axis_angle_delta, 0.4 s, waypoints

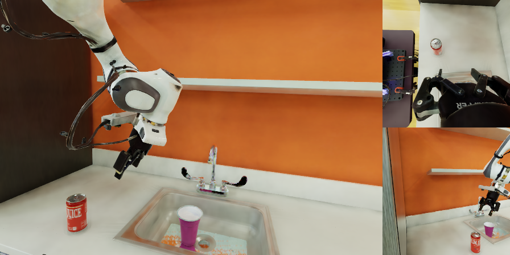R 432 -9 302, 7 46 -89, 100 -2 7, 88. Camera -83 -360 548, 95 26 -15, 27 -96 5

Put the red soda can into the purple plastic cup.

position: -6.8 12.9 -1.9; rotation: -0.37 0.55 0.75 7.2
